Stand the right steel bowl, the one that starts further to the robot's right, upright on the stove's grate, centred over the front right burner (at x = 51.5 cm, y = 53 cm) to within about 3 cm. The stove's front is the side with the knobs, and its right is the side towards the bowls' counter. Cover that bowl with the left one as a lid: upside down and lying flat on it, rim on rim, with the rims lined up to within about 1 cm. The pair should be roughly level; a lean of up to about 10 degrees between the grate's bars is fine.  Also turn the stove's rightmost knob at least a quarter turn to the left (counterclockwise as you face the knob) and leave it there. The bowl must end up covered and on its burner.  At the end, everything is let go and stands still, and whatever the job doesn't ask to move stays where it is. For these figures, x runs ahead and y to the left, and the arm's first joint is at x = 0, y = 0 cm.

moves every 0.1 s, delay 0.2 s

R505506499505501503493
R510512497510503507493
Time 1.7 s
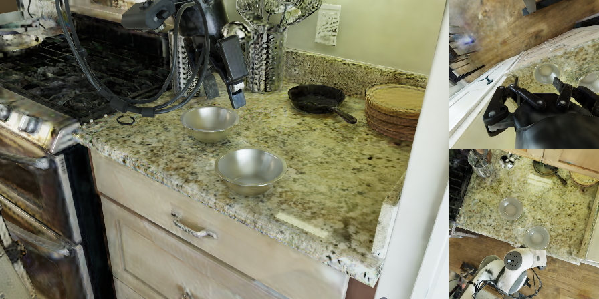C529 R503564401526596491457520588088e391453354

R518521496517504511483
R524526495522505514489
R530529496524505515481
R534530497525506516491
R535532500525505516483
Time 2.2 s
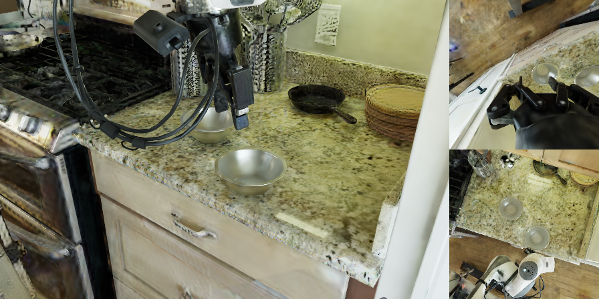C529 R505570399515599507461500592070e397453355

R534533502525505516491
R532536507525504517479
R531539511526504517487
R524542519522504514488
R518544525519503511500
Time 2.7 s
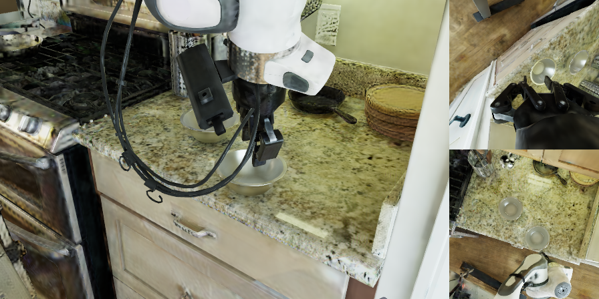C529 R514582397497592538474462589046e416457361

R511537526514501508500
R507527525510500505500
R507512518507500503500
R507501512505500501500
R507495507504499500500
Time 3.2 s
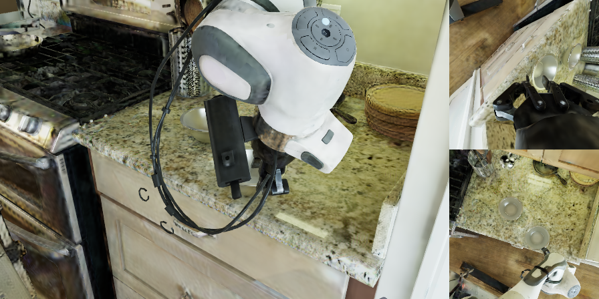C529 R517598403488583554484444582039e433465367

R506493505504499500500
R504494504504499500500
R503495504504500500500
R503497503
R502498502
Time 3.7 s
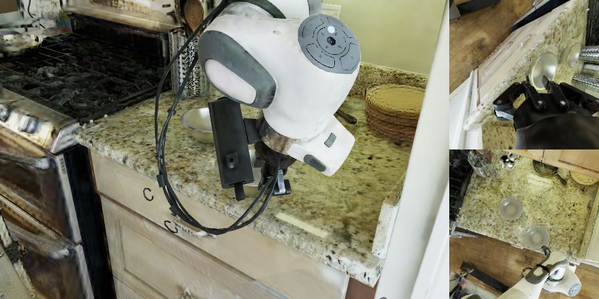C529 R518598405487582556485443580039e434467368

hold
hold
hold
hold
hold
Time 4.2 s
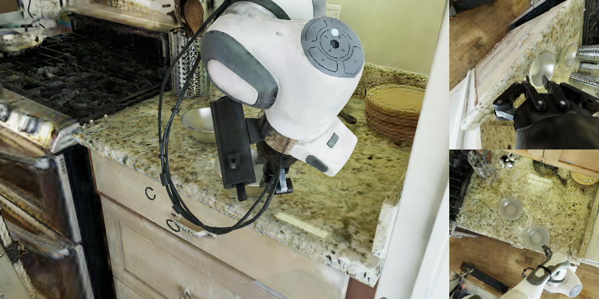C529 R518597406487580558485441579039e435467367

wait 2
R499510501
R497519503
R496526508
R496530512
R498529513
R500526512497500499500
R502517507497500498500
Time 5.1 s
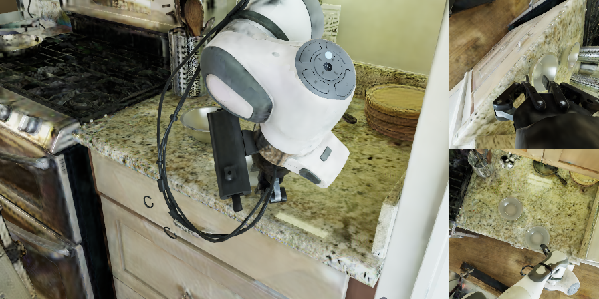C529 R516603409486579559485439578039e438469369

R503510503497500498500
R504505500498500498500
R504502499498501498500
R503502499498501498462
R503502499498501498462
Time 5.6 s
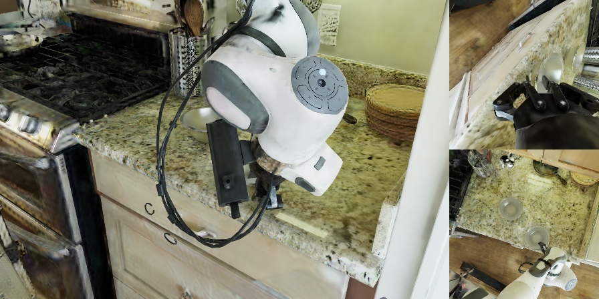C529 R516608411485580559485440578039e441472371

R501502499498500498464
R500502500499500499474
R499501500499500500483
R498501499499500500492
R498500499500500500493
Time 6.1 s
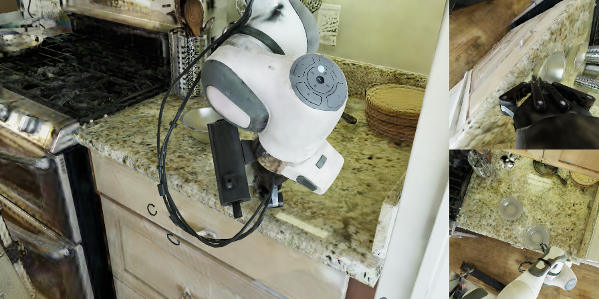C529 R517609411487581558484441579008e440472371

R498500499500500500493
R498500499
R498500499
R498500499
R498500499
R497485498
R496471496
R483454507
R469440518
R449443536
R436451549499498502493
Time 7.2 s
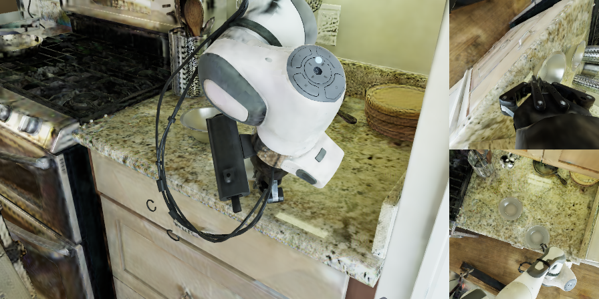C529 R516604412488581558483441579008e437469371

R429466557498495501493
R428477560498492501493
R432484561498490501493
R437488561498489501493
R442490563499488501493
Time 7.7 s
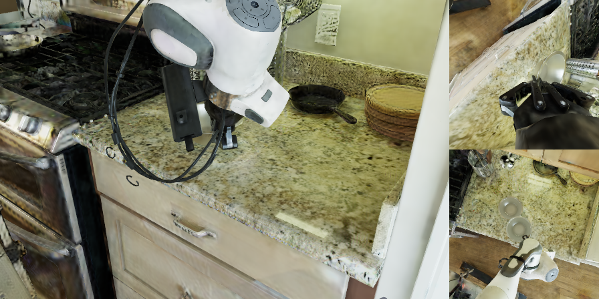C529 R492592435483581557476441577008e420460370

R444490564500488500493
R445491566500488500493
R446491567500488501493
R447491569500488501493
R449491571500488501493
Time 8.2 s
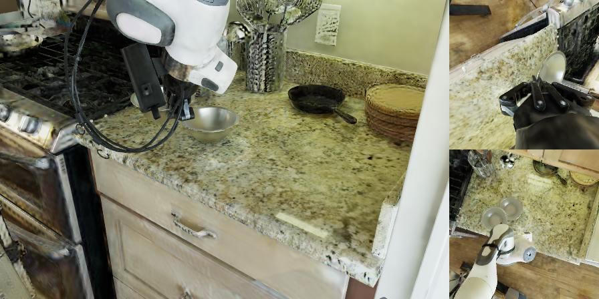C529 R470591457473581552463442572008e415459375

R451494573500488501493
R452497575500487501493
R452499575499487501493
R453500576499486501493
R453500576498486501493
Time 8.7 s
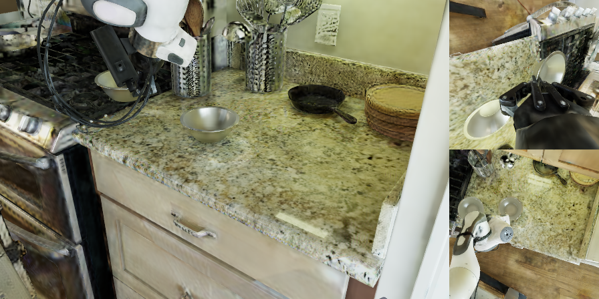C529 R447589481464580547451441564008e412461382

R453500577498486501493
R453501578498486500493
R452501579499486501493
R453503578499487501493
R454505576498487501493
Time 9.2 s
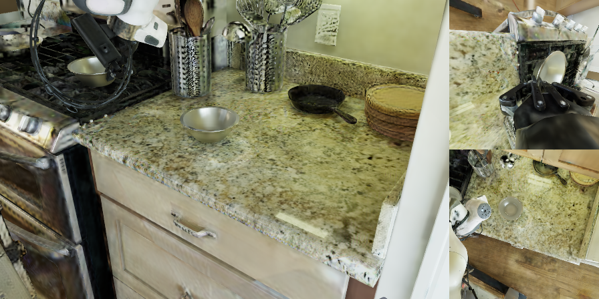C529 R425589506456581539439441553008e413467394

R467514561498491502493
R478523547498494502493
R492525530498497502493
R501523520498499502493
R505518514
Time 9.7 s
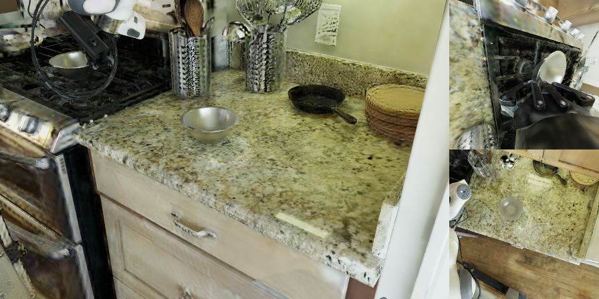C529 R408594528451581533432441544008e414478408

R505514512
R505507510
R504502509
R504498509
R504496508
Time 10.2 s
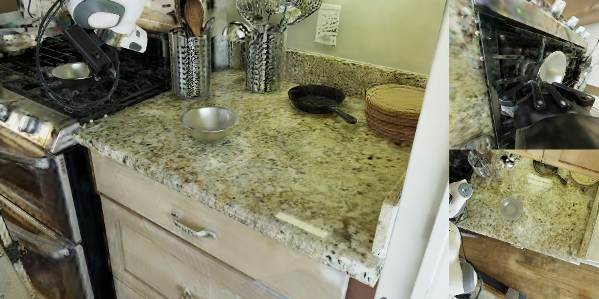C529 R408601529450581532433441545008e415483412

R504496508
R504497507
R504498506
R503499504
R501500502
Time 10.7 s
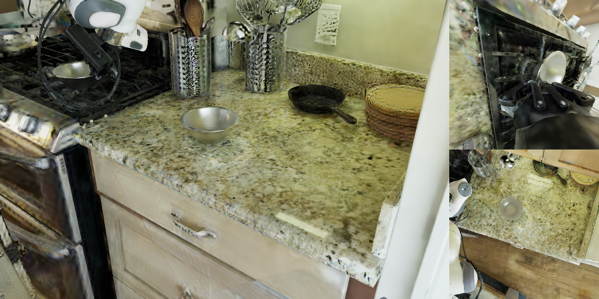C529 R408600531451581532432441544008e416484413

hold
R498499498
R498499498
R499498498
R499498498
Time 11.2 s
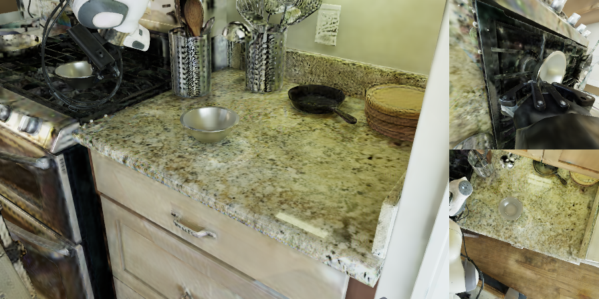C529 R409600532451581532433441545008e417485413

R500499498
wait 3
R501501498
R503503497499500500493
R503503497499500500525
R502503498499500500525
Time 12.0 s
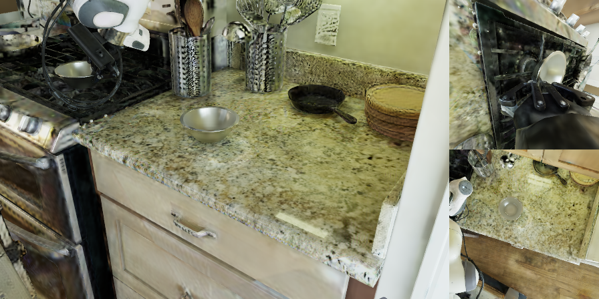C529 R409600532450581532433441545008e417485413

R502502499499500499524
R501502499499500499515
R507491495500500499506
R514480491
R524469483
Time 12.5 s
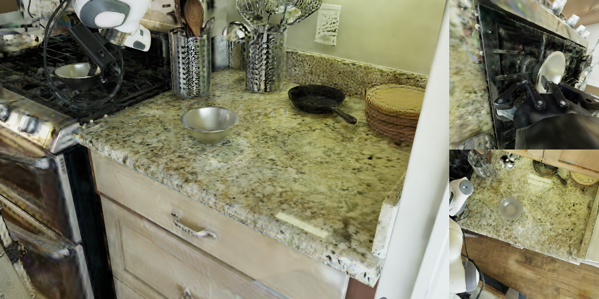C529 R410600531450581531433441545033e417484413

R533461475
R545467462
R554478450
R559489442
R562495438
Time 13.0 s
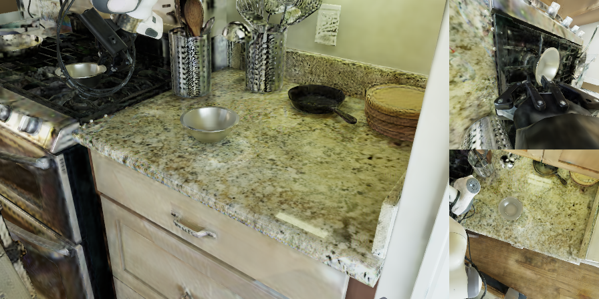C529 R421590527450580532434440546033e420480407

R562498438
R561497439
R560496440
R559495442
R559495443
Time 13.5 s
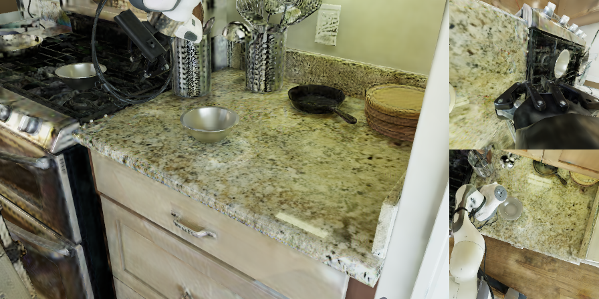C529 R447589507450581532435441547033e426475398

R559495444
R559495446502499500500
R560495448503499501500
R562495451506502504500
R564497453509504506500
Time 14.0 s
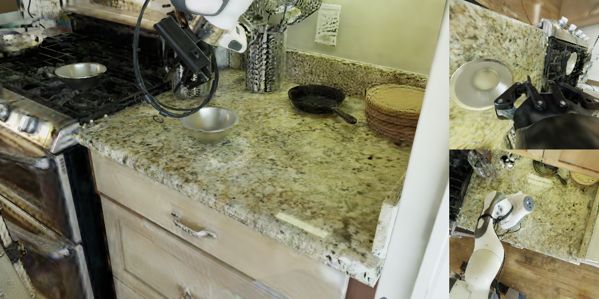C529 R471588485450581532435441548033e432474389

R565500456513508510500
R566503460516511513500
R562505467517512514500
R558506473517511513500
R545505485515508510500
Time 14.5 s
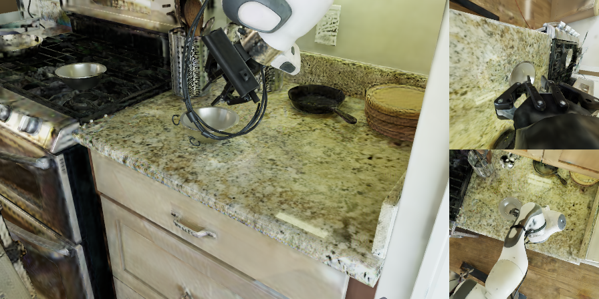C529 R497586461445570545449429549033e443478380

R534503495512506507500
R520502506509503504500
R511500512507502501500
R506499514506501499500
R505499513505500499500
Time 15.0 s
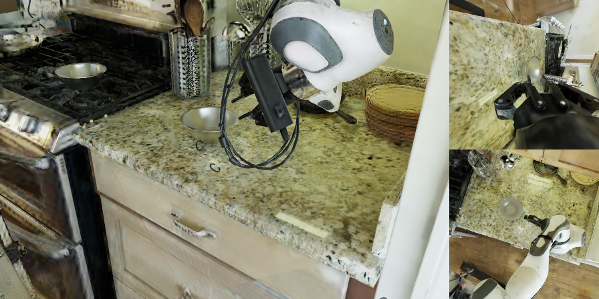C529 R509587453442560556461420546033e453485375

R504499512505500499500
R504500511505501499500
R504501508504501499500
R503502505
R503502502
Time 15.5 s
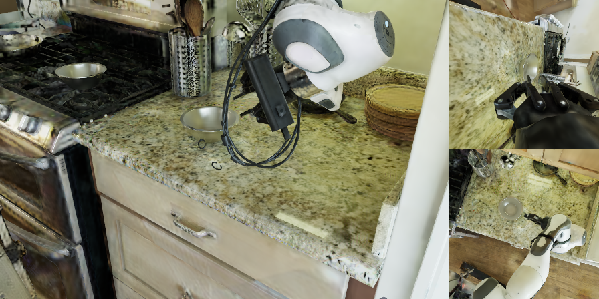C529 R509586456442558558461418543033e453486375

R502502501
R502501500
hold
hold
hold
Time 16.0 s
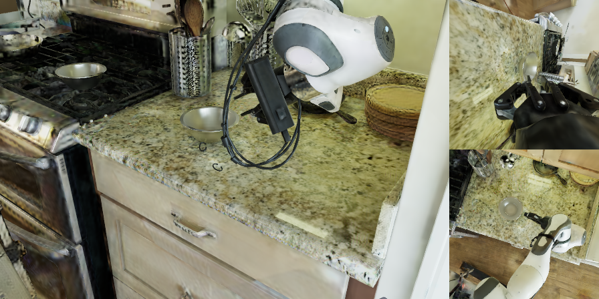C529 R510587457442556559461417541033e454487375

hold
hold
hold
hold
hold
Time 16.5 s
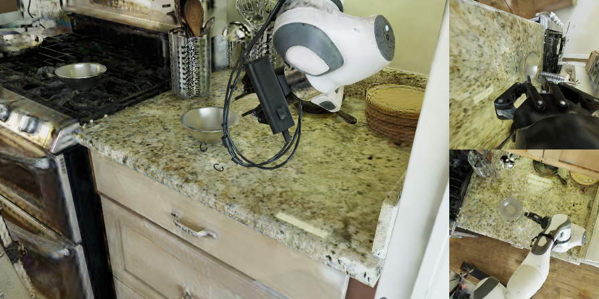C529 R510587457443557559461418542033e454487375

R497511502504500504500
R496523504508500508500
R494535506513499512500
R494543507516499516500
R495536509515499514500
R497526510513499512500
R496513512510499508500
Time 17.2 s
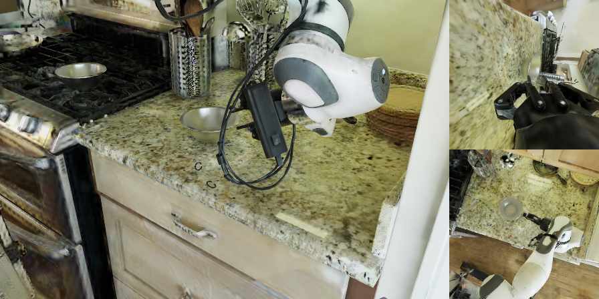C529 R508597458439546564469411535033e459495376

R494503514507499505500
R493497514505498503500
R491495513504498502500
R494495509503499501500
R496496506
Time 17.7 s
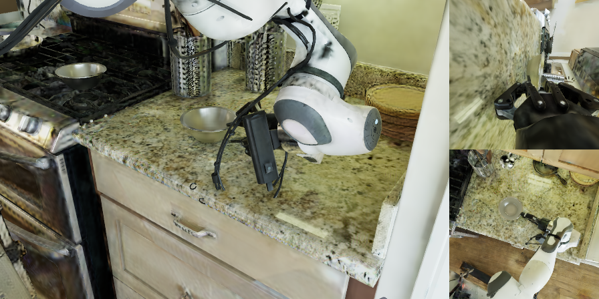C529 R505605462436536567476407527033e464505375

R498497503
R499498502
R499498501
R499498501
R499498501
R499498501
hold
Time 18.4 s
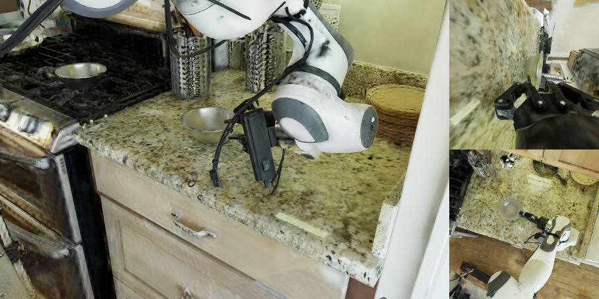C529 R504604464435535567476406526033e464505376

hold
hold
hold
hold
hold
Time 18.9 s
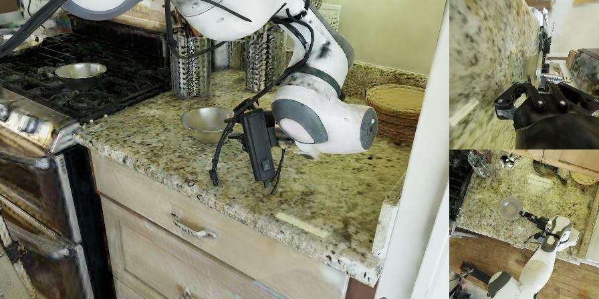C529 R504604464435534568477406525033e464505375

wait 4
R500499499
R500498499
R500498499500499500468
R500498499500499500468
R500498499500499500470
R500498499500499500480
R500498499500499500489
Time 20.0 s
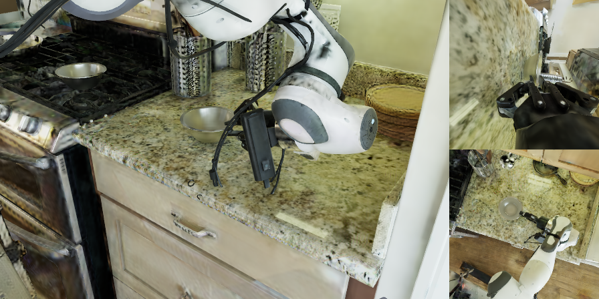C529 R504604464435534568477406525016e464505375

hold
hold
hold
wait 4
R500495498
R500489498
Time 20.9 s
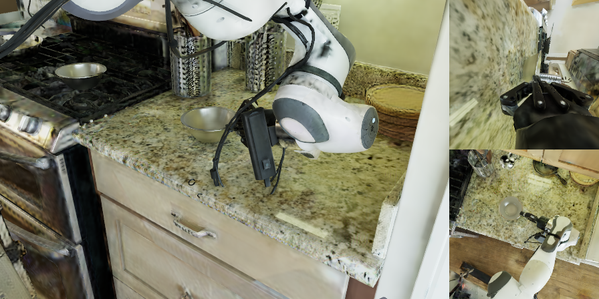C529 R504603464435534568477406524003e464505375

R500476498
R500463497
R499451498
R497443499
R488441498491505508497
R479443498485508515497
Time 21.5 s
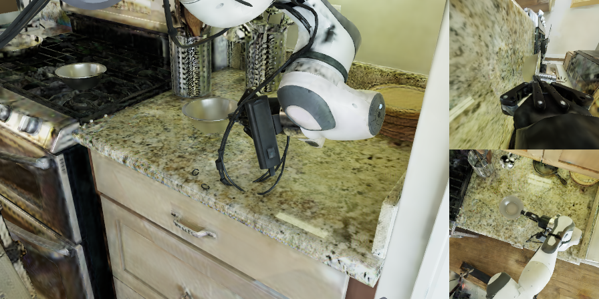C529 R505594464434533568476406522003e463501375

R466449502478513525497
R457453508473516532497
R447461518468520539497
R441467525464522543497
R434474532461523545497
